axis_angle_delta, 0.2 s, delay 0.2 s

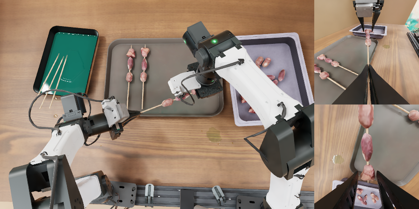R 328 -12 118, -4 8 -100, 90 44 0, 40. L 236 171 102, 43 -84 -33, -89 -46 0, 3. Camera 32 53 880, 29 7 -95, 11 -99 -4

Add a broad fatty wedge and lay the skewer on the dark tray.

right position: 0.3 -0.3 1.0; rotation: 0.38 -0.53 -0.76 0.9; gripper: 5.2
left position: 0.0 0.0 0.0; rotation: -0.99 -0.02 0.10 0.1; gripper: 0.0
